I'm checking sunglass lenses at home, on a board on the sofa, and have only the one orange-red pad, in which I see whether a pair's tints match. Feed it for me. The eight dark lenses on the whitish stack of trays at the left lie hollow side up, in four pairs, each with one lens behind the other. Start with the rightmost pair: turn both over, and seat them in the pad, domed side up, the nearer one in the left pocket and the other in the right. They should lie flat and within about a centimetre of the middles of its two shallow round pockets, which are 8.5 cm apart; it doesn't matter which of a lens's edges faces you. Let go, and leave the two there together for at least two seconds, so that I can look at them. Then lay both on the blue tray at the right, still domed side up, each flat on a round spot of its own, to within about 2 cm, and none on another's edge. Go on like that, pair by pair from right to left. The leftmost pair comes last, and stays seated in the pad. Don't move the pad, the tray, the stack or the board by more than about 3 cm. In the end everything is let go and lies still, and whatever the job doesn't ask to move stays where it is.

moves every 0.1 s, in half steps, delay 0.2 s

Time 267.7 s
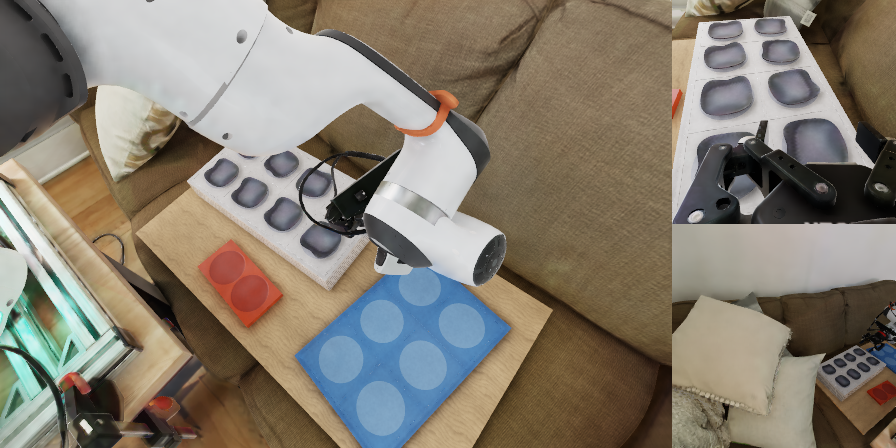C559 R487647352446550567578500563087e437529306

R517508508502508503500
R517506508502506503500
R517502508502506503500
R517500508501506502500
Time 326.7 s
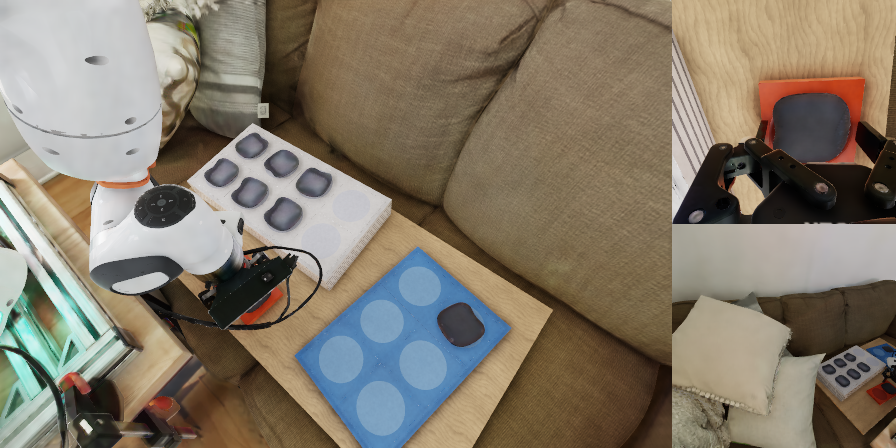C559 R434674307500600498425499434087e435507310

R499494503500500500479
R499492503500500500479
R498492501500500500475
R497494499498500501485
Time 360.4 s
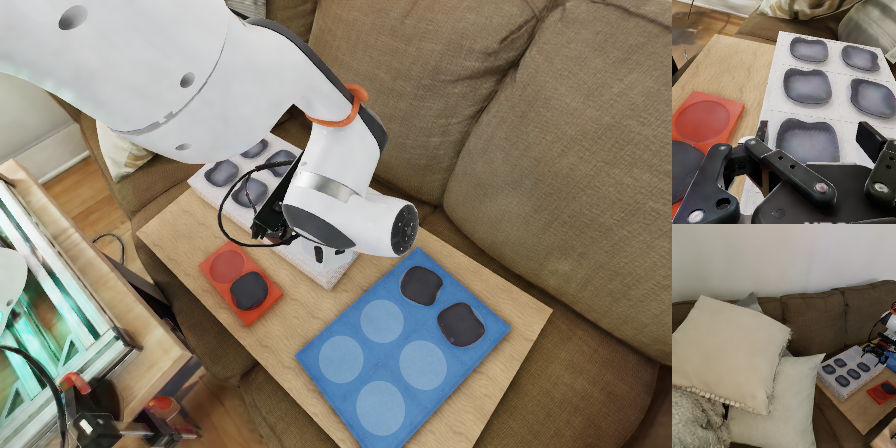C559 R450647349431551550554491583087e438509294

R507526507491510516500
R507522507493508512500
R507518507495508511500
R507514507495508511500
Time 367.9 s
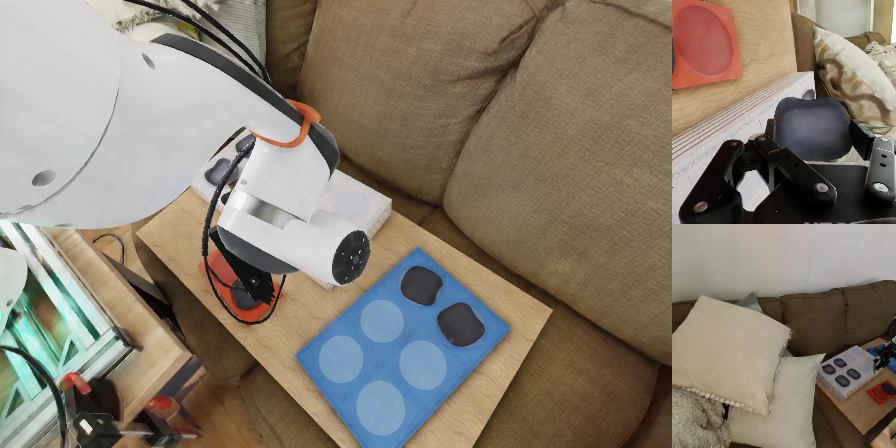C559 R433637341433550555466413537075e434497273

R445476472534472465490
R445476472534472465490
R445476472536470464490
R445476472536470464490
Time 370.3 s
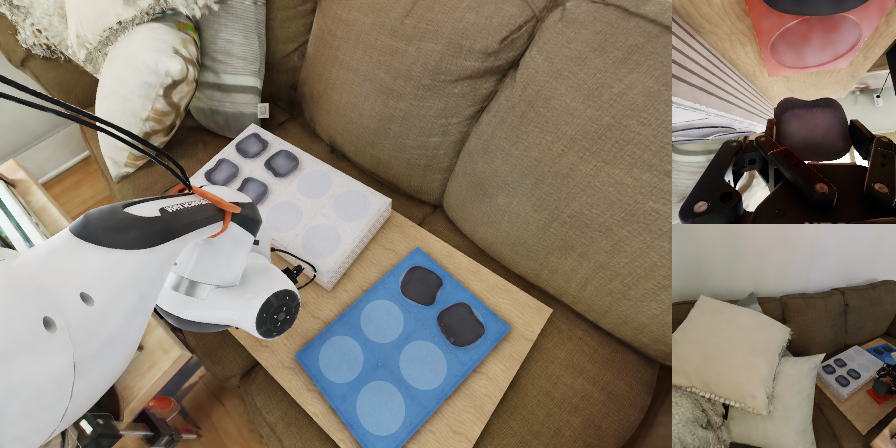C559 R414656331438554558427489432075e428515247

R492506498511492488490
R492504498511492488490
R492502498508494490490
R493498497507496493490
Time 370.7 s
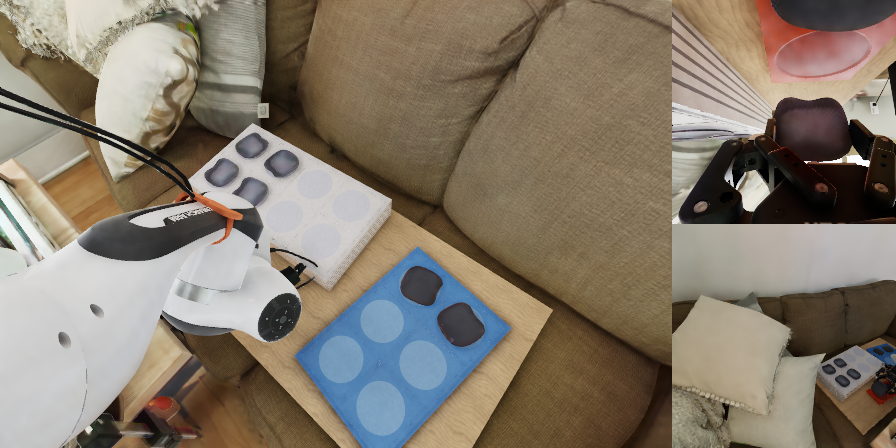C559 R414658331439554558429495430075e427517246

R493494497505496494490e485504479
R493492497504498495490e485500479
R493488500
R494486502
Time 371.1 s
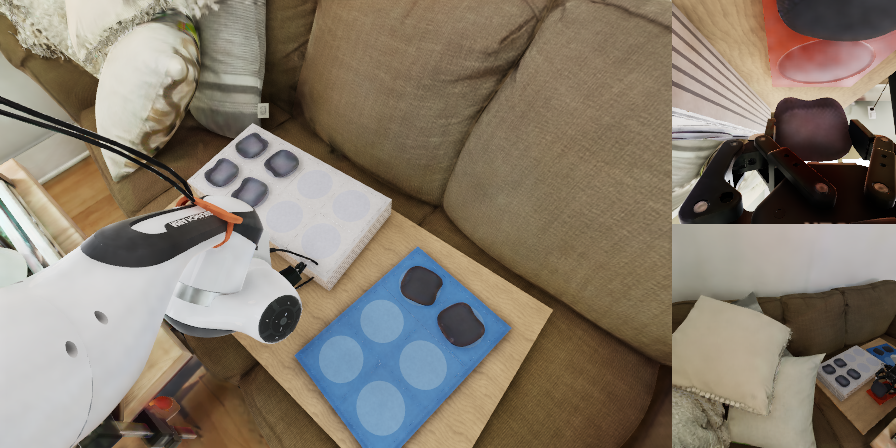C559 R414659330439554558430497428075e427519245

R495484503
R495486506
R495488503
R496492501
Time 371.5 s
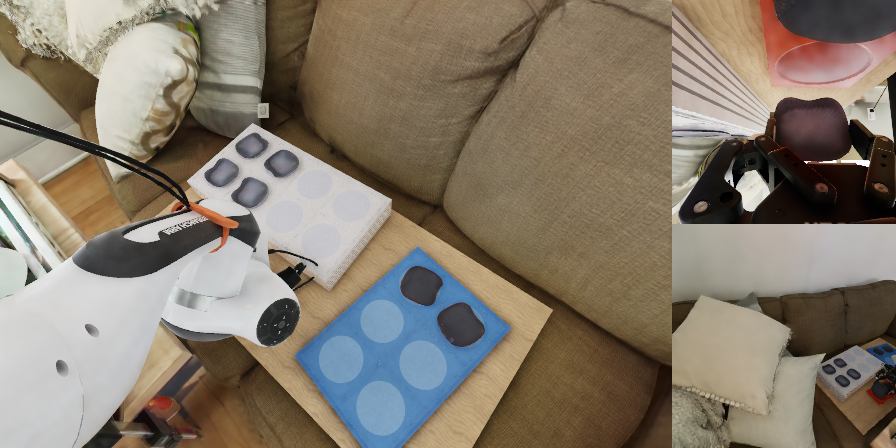C559 R414659331440554559430499429075e426519244

R496496498
R499496496
R501498494
R501498494
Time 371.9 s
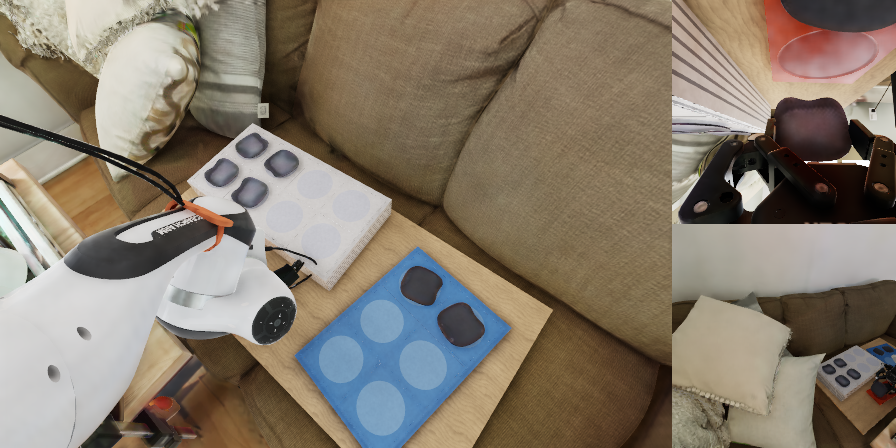C559 R413658331440554559430500429075e425519243

R501498494
R499498496
hold
hold
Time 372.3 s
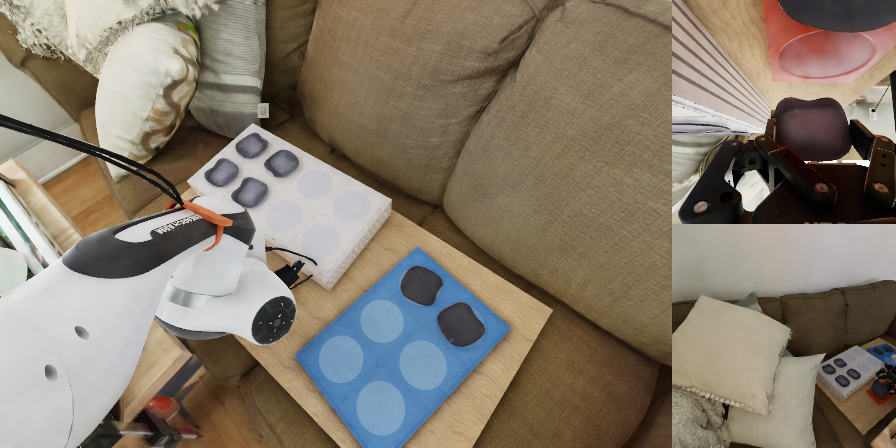C559 R413658331440554559430499429075e425518243

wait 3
R500508500
R500514500
R500526500
R500538500
R502550499
R503558501
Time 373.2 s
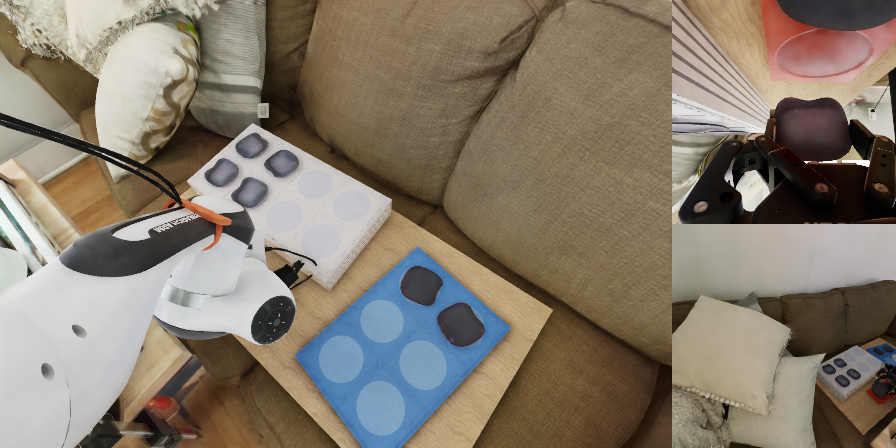C559 R413658330440554558430499428075e426519243

R507562500501500497490
R509562499e501560502
R513560494498500494490e498552501
R518558490495500493490
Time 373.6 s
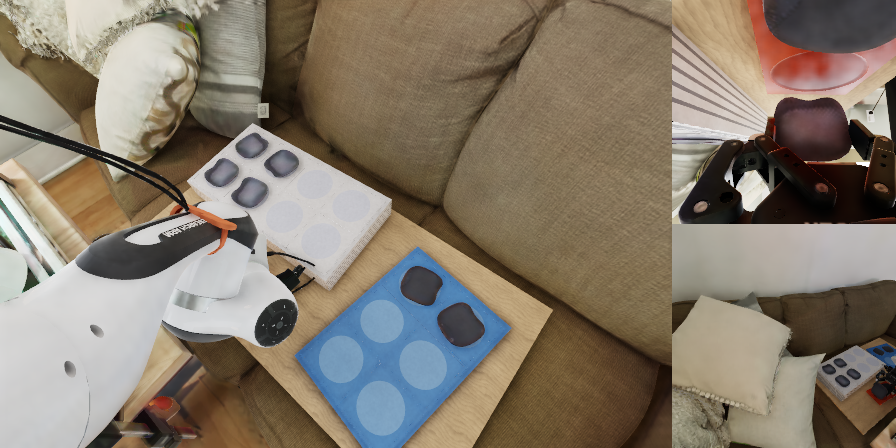C559 R413663329439555557431498428075e426521244

R523562484490502490490
R527570479488502486490
R527570479488504486490
R529576475484504484490
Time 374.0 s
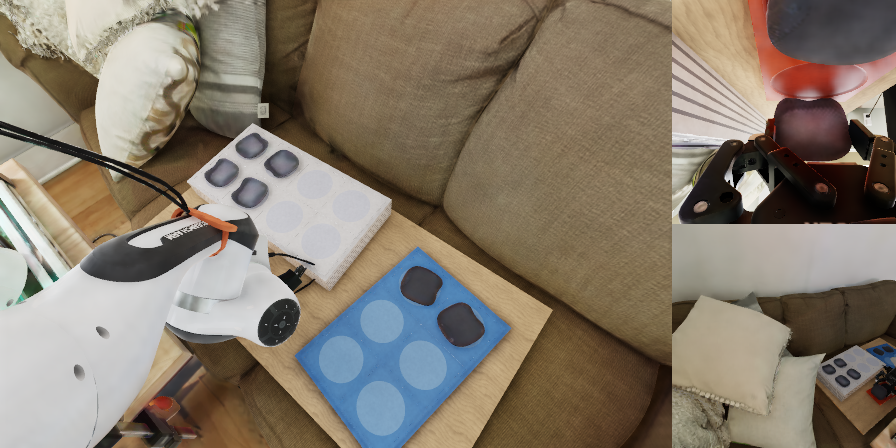C559 R413664329439556556432499427075e426522244

R531578474482504481490
R531580474481504479490
R525574480482504481490
R519566485483502482490
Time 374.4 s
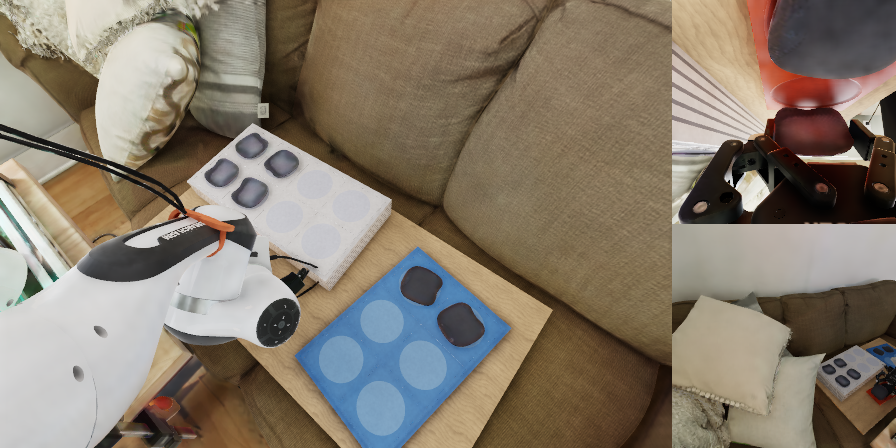C559 R416668326443563554431499428075e427522245

R515558487481502484490
R513548491485502486490
R510538493489502491490
R510536493492502491490
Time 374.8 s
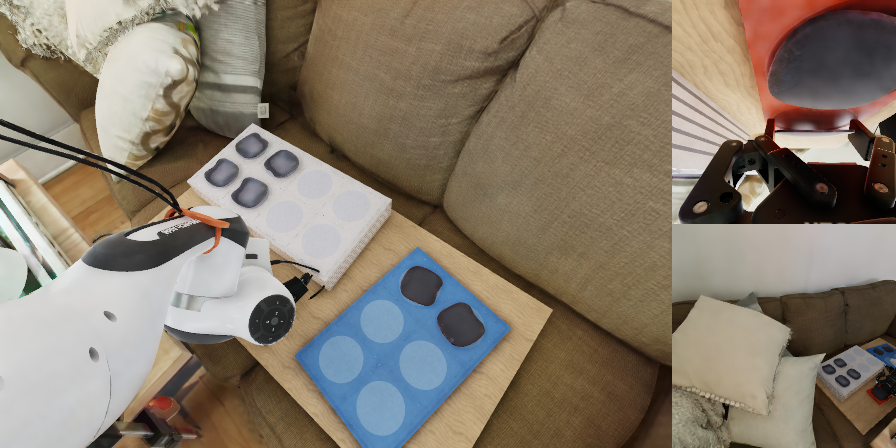C559 R418671325447568550431499428075e428522247

R510536493493502493490
R508536494494502495490
R508536494494502495490
R508536494494502495490
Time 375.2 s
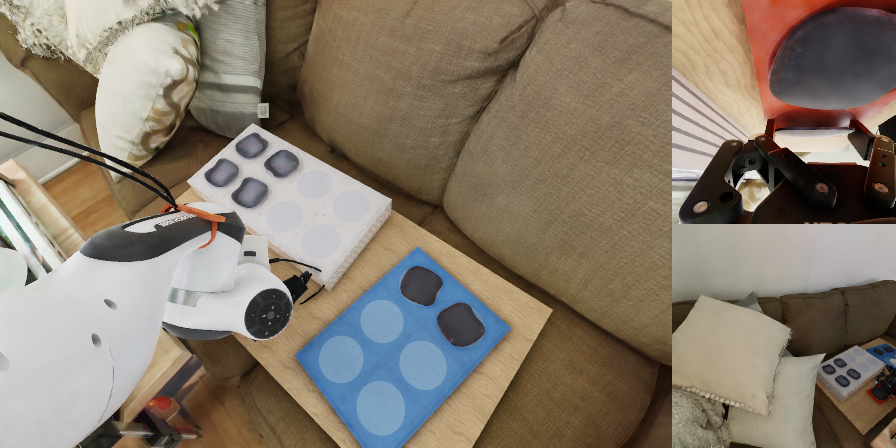C559 R418671325448569549431499428075e429521248

R508536494494502495490
R508536494494502495490
R507528495494502495490
R505520497494502495490
R504510495495502496490
R504500495495502496490
R506500491
R507500488
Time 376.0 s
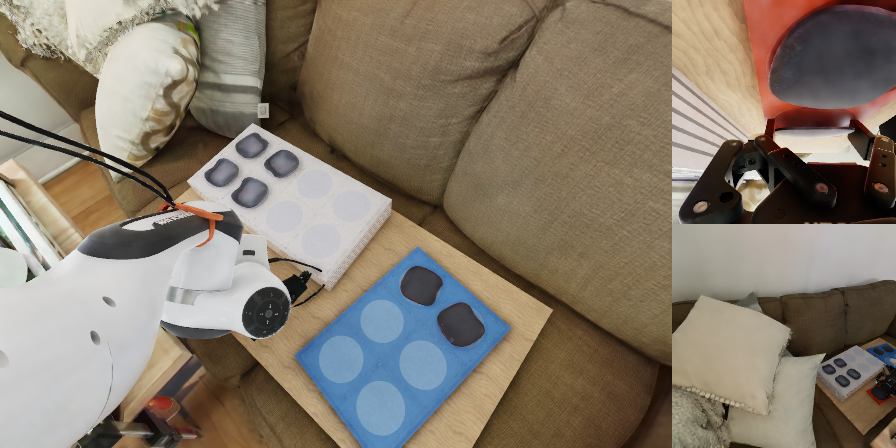C559 R418671325449570549430499428075e429520248

R505500489
R502502492
R498502494
R495504496
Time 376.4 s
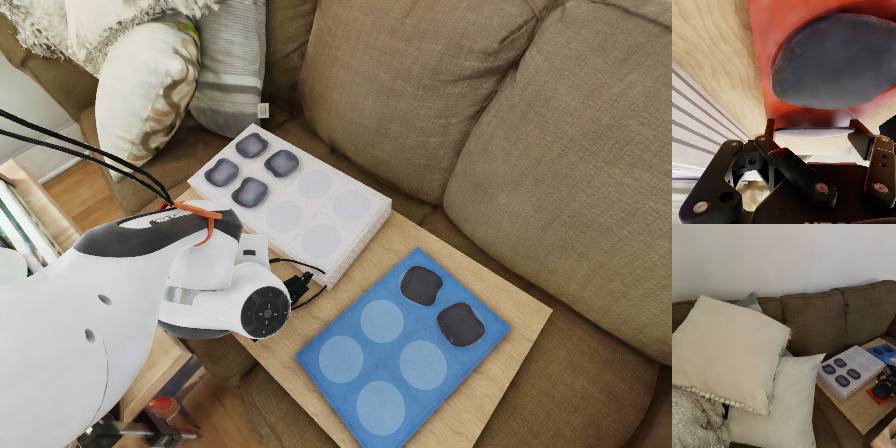C559 R419671324450571549430499428075e429520248

R495504496
R497504495
R498504497
hold
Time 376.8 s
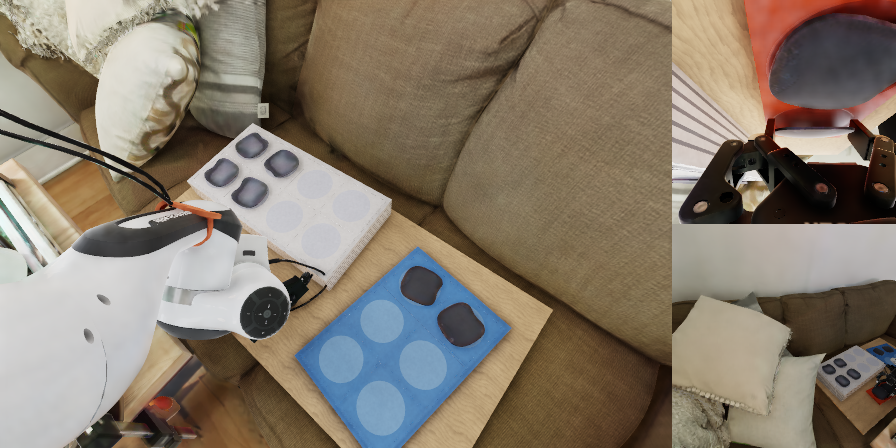C559 R419671324449571548430499428075e429519248

hold
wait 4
R500500500500500500514
R500498500500500500513
R500494500500500500513
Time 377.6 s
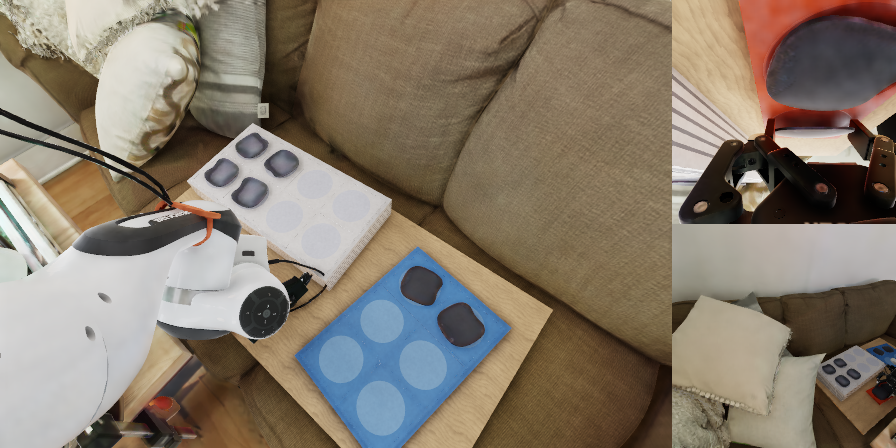C559 R419671324449572548430499428075e429519248

R500488500500500500508
R500480500498500497500
R500474500495500493500
R500468500489500488500
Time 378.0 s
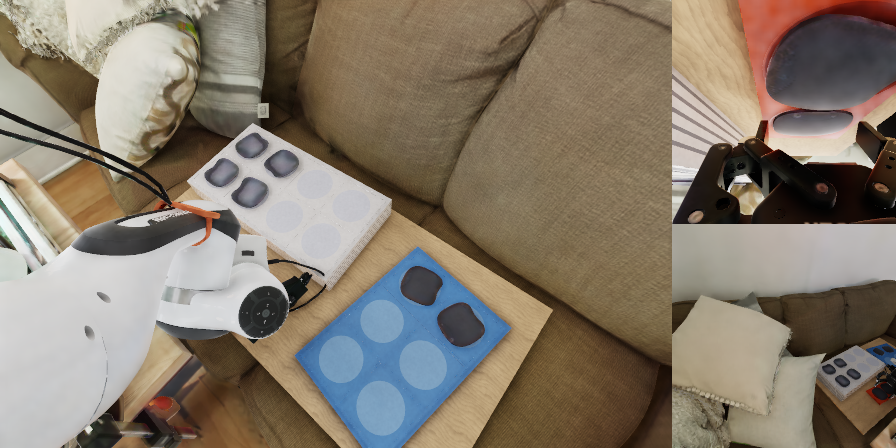C559 R419671323450572548430499428087e429518249

R498462501483500482500
R496464501473498475500
R493466497467498469500
R491472497463496467500
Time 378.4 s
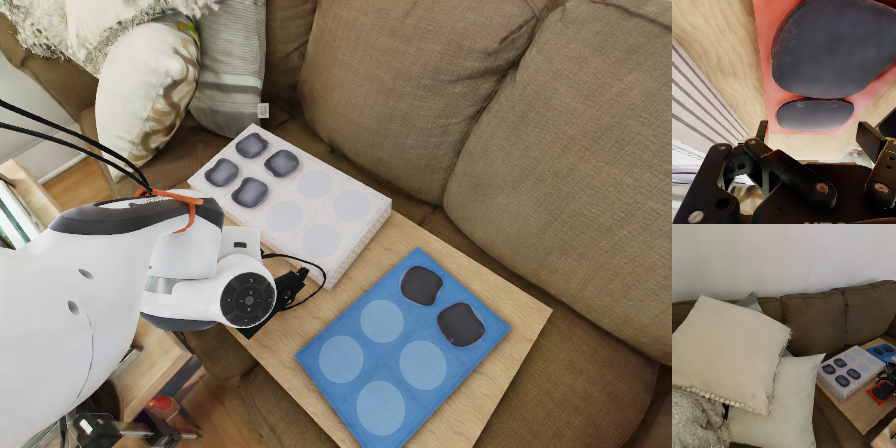C559 R420668324457579544429501430087e431512254

R492476496460496467500
R494480495460496467500
R497484492460498467500
R499488491460500467500
